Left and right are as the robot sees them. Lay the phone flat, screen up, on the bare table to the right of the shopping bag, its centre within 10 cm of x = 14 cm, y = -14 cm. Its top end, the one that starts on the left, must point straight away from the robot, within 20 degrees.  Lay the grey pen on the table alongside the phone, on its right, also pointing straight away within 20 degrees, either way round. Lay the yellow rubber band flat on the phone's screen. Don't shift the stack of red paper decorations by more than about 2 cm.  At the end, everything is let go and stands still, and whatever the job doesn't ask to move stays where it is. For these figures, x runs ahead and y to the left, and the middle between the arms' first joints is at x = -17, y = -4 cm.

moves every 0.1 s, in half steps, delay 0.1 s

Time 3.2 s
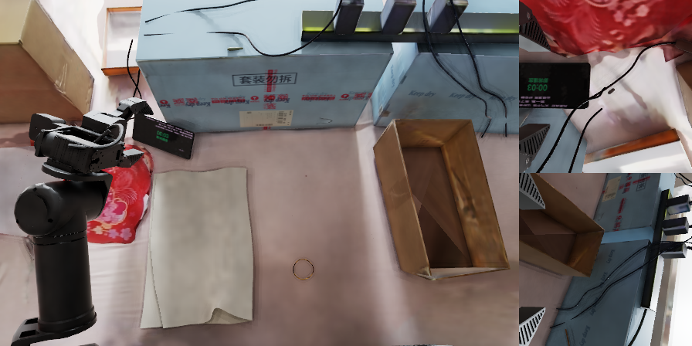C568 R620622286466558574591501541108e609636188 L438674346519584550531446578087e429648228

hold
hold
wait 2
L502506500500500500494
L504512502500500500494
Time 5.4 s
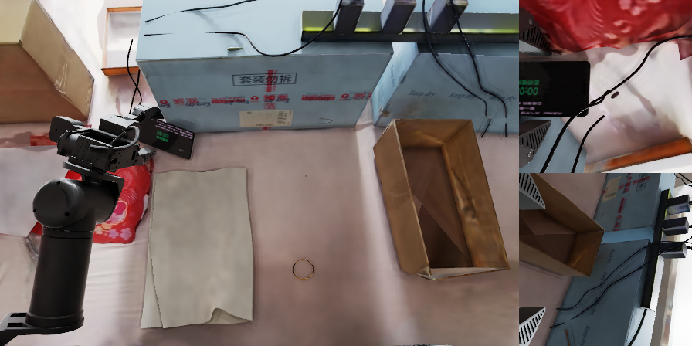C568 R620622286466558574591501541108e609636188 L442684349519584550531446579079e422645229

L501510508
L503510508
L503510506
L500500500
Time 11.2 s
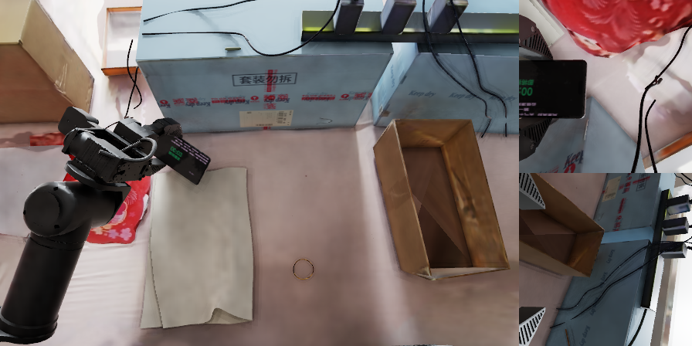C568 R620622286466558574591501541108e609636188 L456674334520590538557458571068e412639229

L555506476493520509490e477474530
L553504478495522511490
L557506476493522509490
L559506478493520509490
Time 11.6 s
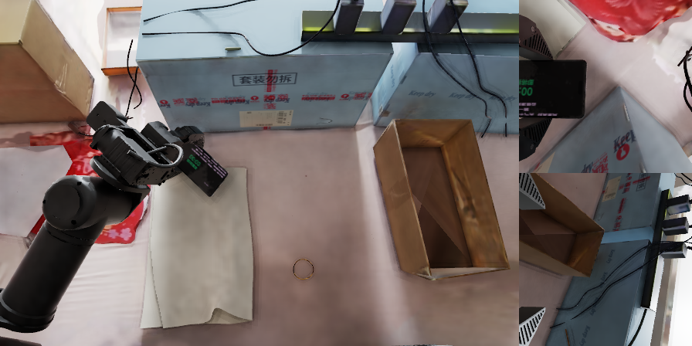C568 R620622286466558574591501541108e609636188 L466675329519593531569465563068e410636235

L557506478493520509490e496478540
L557506476493520509490e491472543
L549504479495520511490
L557506476493522509490
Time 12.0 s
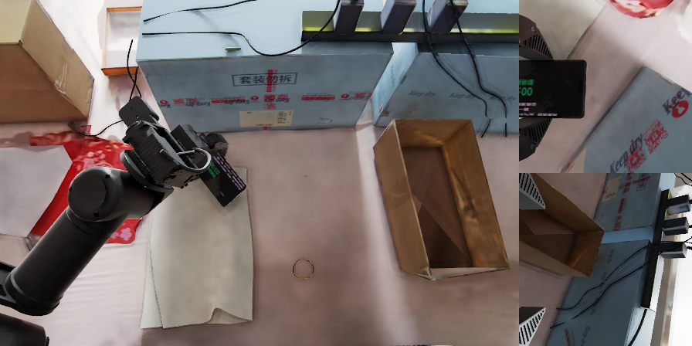C568 R620622286466558574591501541108e609636188 L477675325516596524579473555068e411633242

L557506476493522509490
L551506477493520511490e498458556
L549506477493520511490e502456559
L548506481495520511490
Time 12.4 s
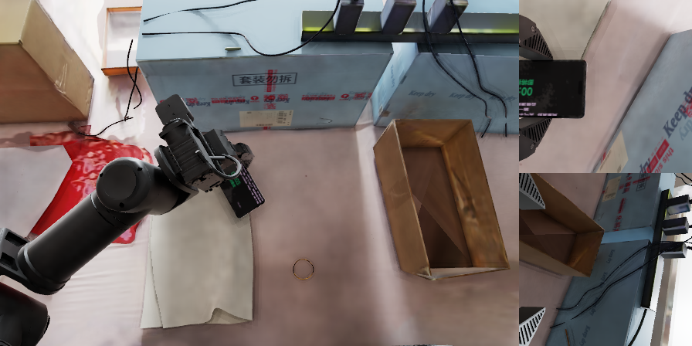C568 R620622286466558574591501541108e609636188 L489676320514598516588480544068e413627252

L551506479495520511490
L555506478493520511490e524462555
L551506479493520511490
L550504481495520511490
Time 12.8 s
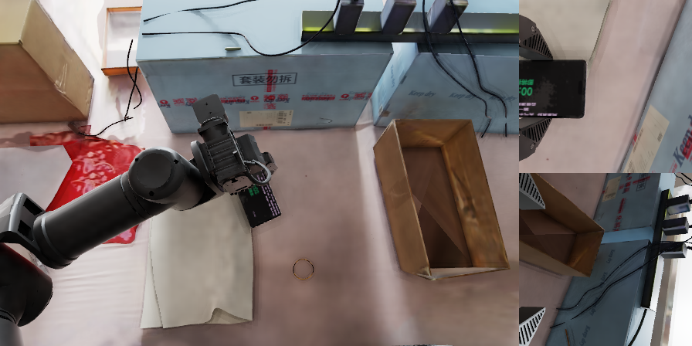C568 R620622286466558574591501541108e609636188 L500677316509599510594488532068e418621262

L551506479495520511490
L551504479495520511490
L549506479493520511490
L548506481495522511490
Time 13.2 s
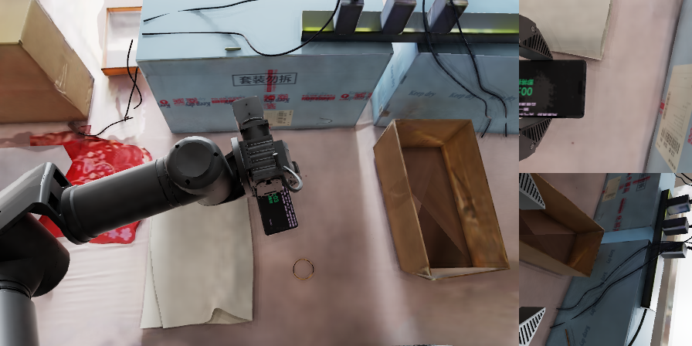C568 R620622286466558574591501541108e609636188 L511678311504600504598496518068e426615271

L546508483495520511490
L546514481495518509490
L544520483497514508490
L525518489497508506490e532470522
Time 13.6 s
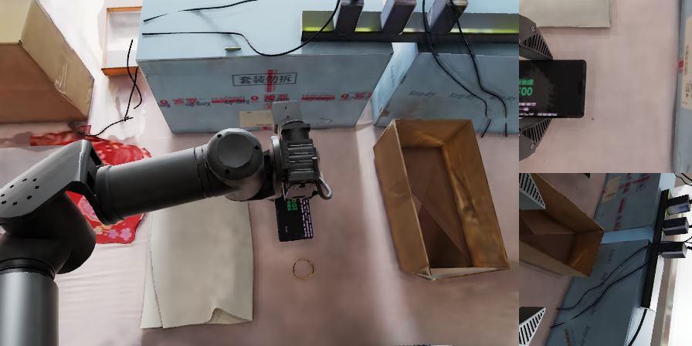C568 R620622286466558574591501541108e609636188 L521680307499600501600501506068e436611277

L515522492e522466521
L510524501
L515528492500502504490
L513524493e519482510
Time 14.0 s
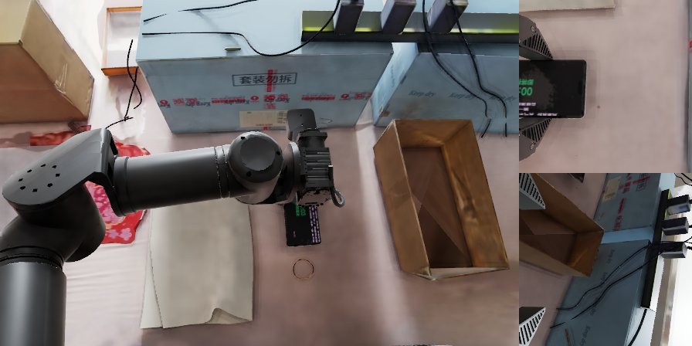C568 R620622286466558574591501541108e609636188 L524684306497600501600503504068e440607280

L507522495e515472514
L500516500
L502516500
L504512498
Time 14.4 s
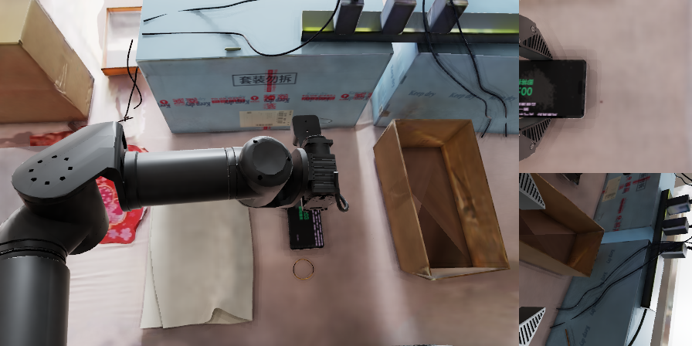C568 R620622286466558574591501541108e609636188 L526687305497600501600503504068e443604281

L500514498e507482507
L498516498e507480509
L496510504
L498506502500500502507
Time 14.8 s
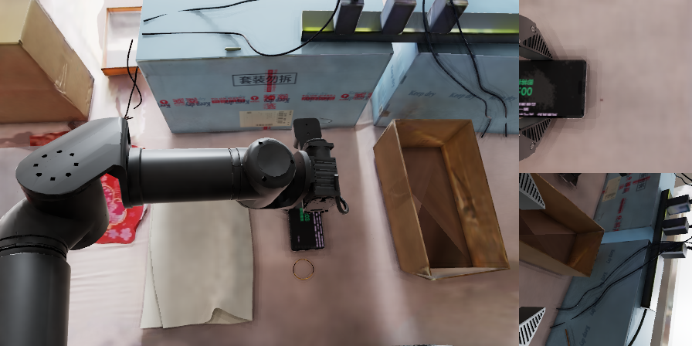C568 R620622286466558574591501541108e609636188 L526689305497600501600503504068e444602282

L500504500
L498504500500502500514
L500504498
L498504500e504488504
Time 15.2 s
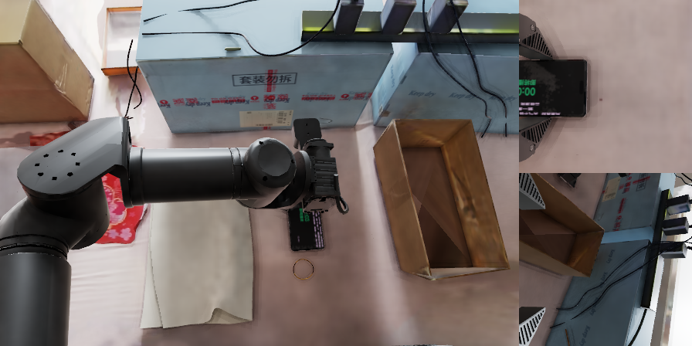C568 R620622286466558574591501541108e609636188 L526689305497600501600503504077e444602282

L496504500500500502493e504488504
hold
hold
L500502498500500500513
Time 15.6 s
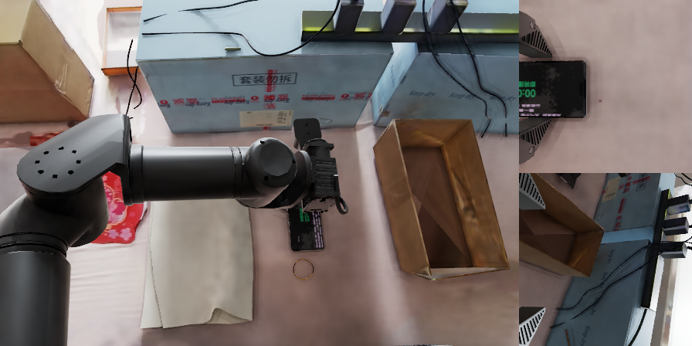C568 R620622286466558574591501541108e609636188 L526689305497600501600503504072e444601282

L498504498500500500515
L500502498500500500512
L502500500500500500505
hold
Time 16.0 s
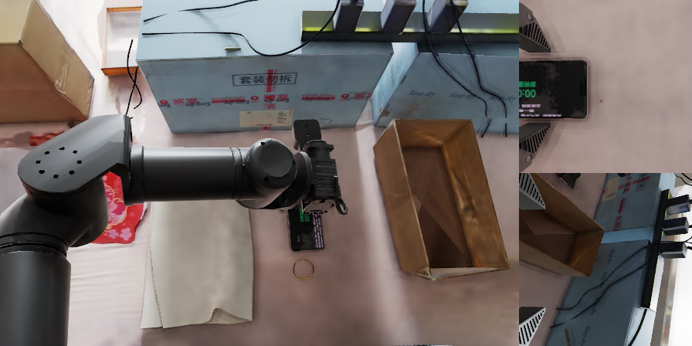C568 R620622286466558574591501541108e609636188 L526690305496600501600504504086e444601282

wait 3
L498478500
L496458500500498500500
L492444501500494498500
L490440499500494498500
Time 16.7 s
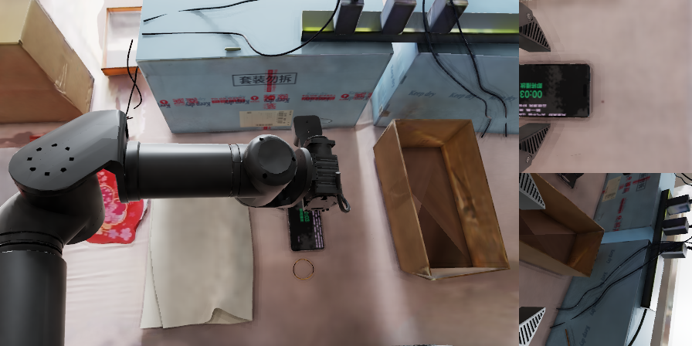C568 R620622286466558574591501541108e609636188 L525683305496600500600504506086e442598283

L474448495500494498500
L462458494502492498500
L449476490502492500500
L447486486500494500500
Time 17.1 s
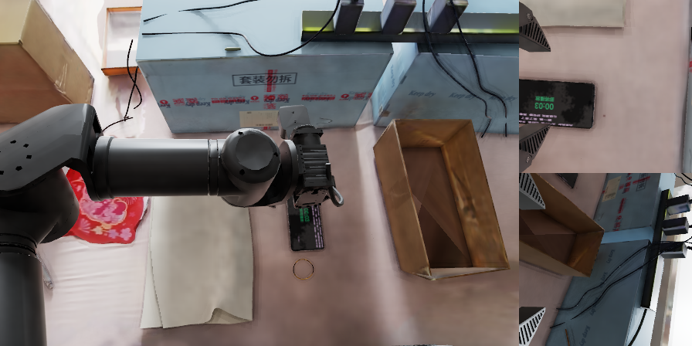C568 R620622286466558574591501541108e609636188 L518675303497600501599503511086e433595281

L435494485500492500493e439482483
L429498484500492500493e436480479
L427500484500492500494
L451500489
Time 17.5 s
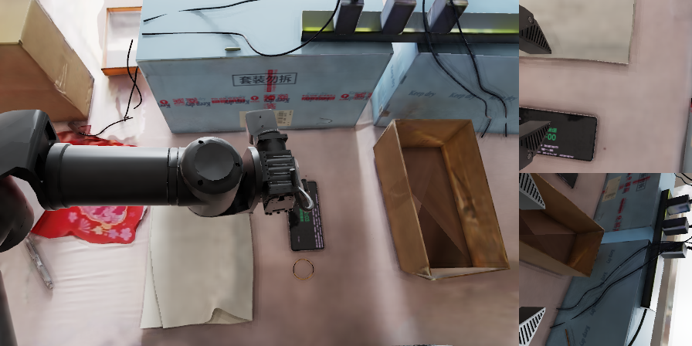C568 R620622286466558574591501541108e609636188 L504675301497600500598503517080e422592278

L451500487500494500500
L439500485500494500500
L425502484500492500500
L451500489
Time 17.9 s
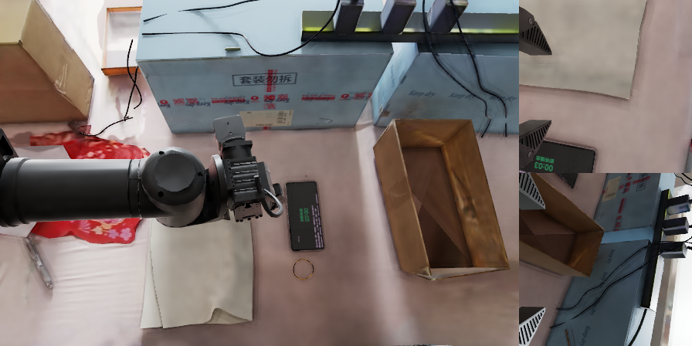C568 R620622286466558574591501541108e609636188 L492675298497600500598502522080e411591271

L451500487500496500492
L439500485500494498492e450482460
L426502482500490500494e441482449
L449500486
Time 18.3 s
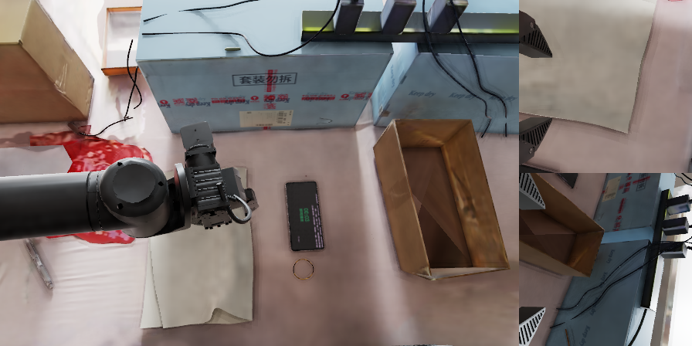C568 R620622286466558574591501541108e609636188 L480675296498600500596502527072e401589264

L451502487500496500495
L439500485500494498495
L425502484500490500500
L451500489
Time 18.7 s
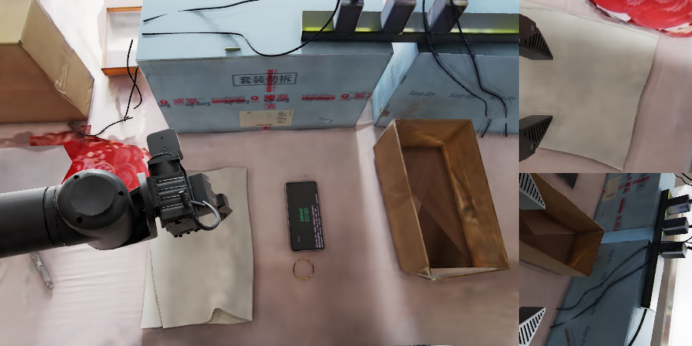C568 R620622286466558574591501541108e609636188 L469675293498600500595502532068e393588254

L453500487500496500500
L439500485500494498500
L425502484500490500500
L451500489500494500500
